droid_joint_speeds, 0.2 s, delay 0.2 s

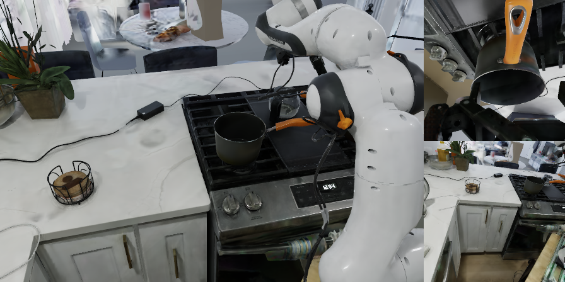R joints -40 21 -9 -74 -28 88 102, 329 -561 259, -48 -26 -84, 49 -87 -1, 85. Camera 75 481 767, 44 -65 -62, -82 -57 1

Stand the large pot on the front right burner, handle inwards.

[-0.01, 0.03, 0.00, 0.05, 0.01, -0.02, -0.01, 0.00]
